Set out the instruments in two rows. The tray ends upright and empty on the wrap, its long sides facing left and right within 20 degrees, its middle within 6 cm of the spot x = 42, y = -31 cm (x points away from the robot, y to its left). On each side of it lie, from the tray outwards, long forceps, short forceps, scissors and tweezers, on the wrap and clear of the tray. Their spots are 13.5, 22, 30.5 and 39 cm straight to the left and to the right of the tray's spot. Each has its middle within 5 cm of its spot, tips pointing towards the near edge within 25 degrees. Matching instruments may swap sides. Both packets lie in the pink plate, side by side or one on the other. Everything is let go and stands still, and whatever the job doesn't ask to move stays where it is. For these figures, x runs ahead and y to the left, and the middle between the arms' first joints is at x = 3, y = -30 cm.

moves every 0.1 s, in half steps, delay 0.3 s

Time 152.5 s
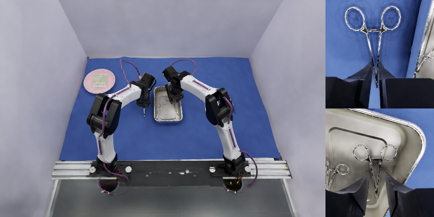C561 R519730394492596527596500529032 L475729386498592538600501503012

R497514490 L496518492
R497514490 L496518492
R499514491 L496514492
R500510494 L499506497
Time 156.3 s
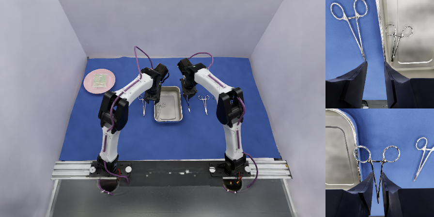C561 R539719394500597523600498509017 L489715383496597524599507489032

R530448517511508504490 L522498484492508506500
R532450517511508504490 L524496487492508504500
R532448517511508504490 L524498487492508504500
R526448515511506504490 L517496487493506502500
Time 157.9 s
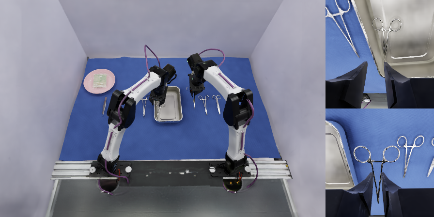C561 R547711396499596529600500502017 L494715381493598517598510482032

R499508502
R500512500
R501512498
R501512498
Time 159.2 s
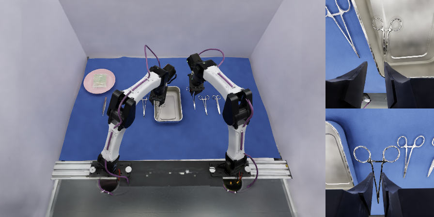C561 R547712397499596528600500502017 L494716381493598516598510482029

R494558511 L528552518
R493548514508498503490 L517540512
R492538516508498503490 L507534509
R495534515508498503490 L504530506
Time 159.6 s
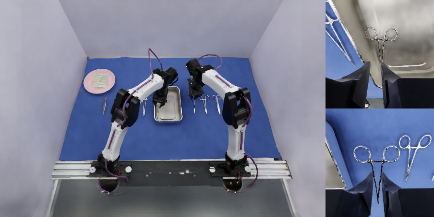C561 R548722394501597525600499502017 L497724383493599515597510480021

R496532511 L500532500
R497530509 L498534495
R497522508 L496532494
R497522508 L496530494
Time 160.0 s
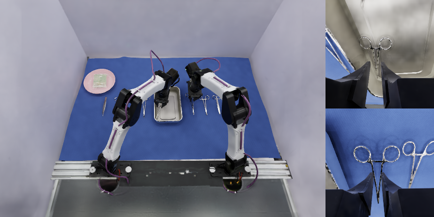C561 R547727395500596527600499502017 L499727385494598518598509480021

R498522506 L496530494
R499526504 L494530492
R499522504 L494528492
R499516504 L494524492
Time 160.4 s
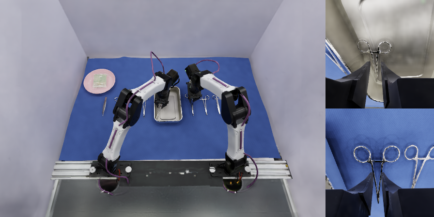C561 R547729396500596528600500502017 L499729385494598518598509480021

R499510504 L494520492
R499508504 L493518491
R499508502 L493518491
R499506502 L494514492
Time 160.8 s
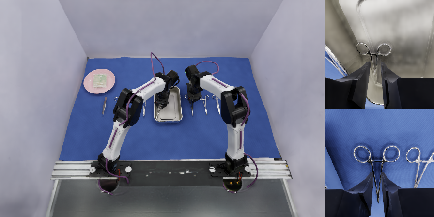C561 R547731396500596528600500502017 L499730385494598518598509480021

R499504502 L499506497
L499506497
L499506497
L499506497
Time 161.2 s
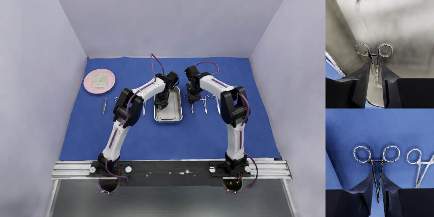C561 R547732396499596528600500502017 L499732384494598517598510480021

L499506497
L499506497
L499506497
L499506497
L499506497
L499506497
R500500500500500500514 L500502500500500500479
R500500500500500500513 L502498501500500500479
R500500500500500500512 L499498502500500500489
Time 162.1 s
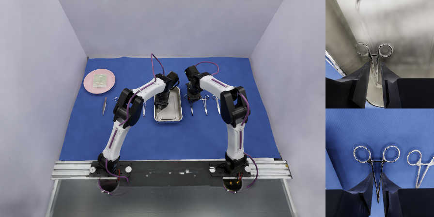C561 R547732397499596529600500502017 L499732384493598517597510480021

L497498501500498500490
L497498501500498500490
L497498501500498500490
hold
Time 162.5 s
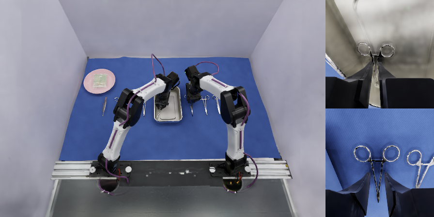C561 R547732397499596529600500502028 L499732384494598518597510480012

hold
L497498501
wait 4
R500472500 L500478500
R499442502 L502458501502500501490
R500404500 L510424501507502498490
R496370505 L518392504511502498490
R517360481512500502500 L519368507516502495490
R538362452519500500500 L516352503518502496490
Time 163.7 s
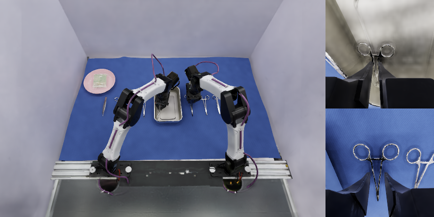C561 R547729396500596527600500502028 L499730384493598517598511481012

R560388425525500500500 L478380501511498498490
R566406425532500500500 L444408504507492498490
R566430438538502500500 L418436505500488500490
R543454473534502501500 L427454509500490500490
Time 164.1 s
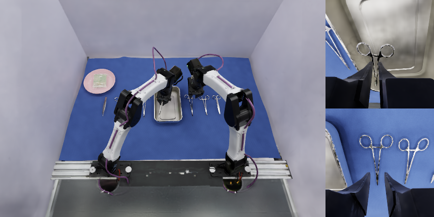C561 R550714392499595532600500503028 L503717386494597523598510481012

R541458480535502502500 L423470509496490501490
R543454481539500505500 L425480504494494500490
R555454462541500504500 L416480503494494500490
R542448476537502504500 L435472503
